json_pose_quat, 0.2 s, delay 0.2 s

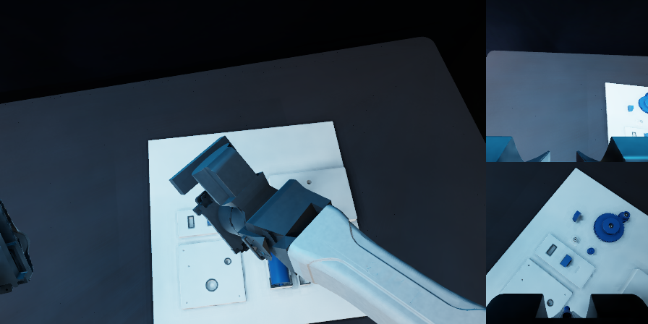R 333 -38 112, 41 25 -88, 51 -86 0, 9. L 340 247 251, 77 1 -64, 1 -100 -1, 31. Camera 152 -4 769, 41 -10 -91, -23 -97 0
{"right": {"position": [0.333, -0.038, 0.112], "rotation": [0.067, -0.934, -0.258, -0.237], "gripper": 0.009}, "left": {"position": [0.340, 0.247, 0.251], "rotation": [0.006, -0.904, 0.000, -0.427], "gripper": 0.031}}

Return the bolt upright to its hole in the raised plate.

{"right": {"position": [0.355, -0.098, 0.127], "rotation": [0.043, -0.959, -0.190, -0.204], "gripper": 0.000}, "left": {"rotation": [0.007, -0.904, -0.001, -0.427]}}
